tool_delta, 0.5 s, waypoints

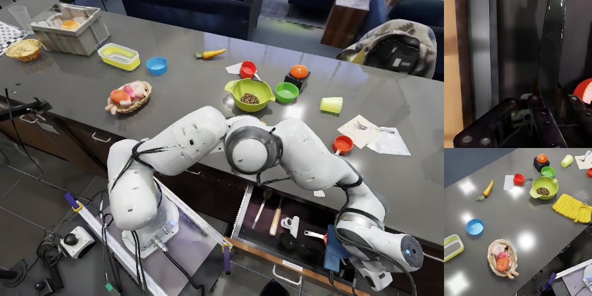R 393 886 99, -15 99 7, 37 -1 93, 21. Camera 796, 0 83 55, 100 0 0

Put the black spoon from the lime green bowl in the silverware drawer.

R497496492501497499479
